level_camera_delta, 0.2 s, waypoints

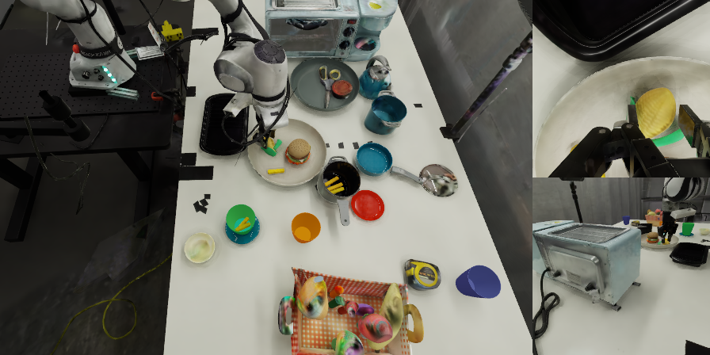R 11 805 543, 0 100 0, 51 0 86, 44. Camera 844, 1 89 45, 100 -1 0

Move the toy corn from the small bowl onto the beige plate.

R506484498500500499511
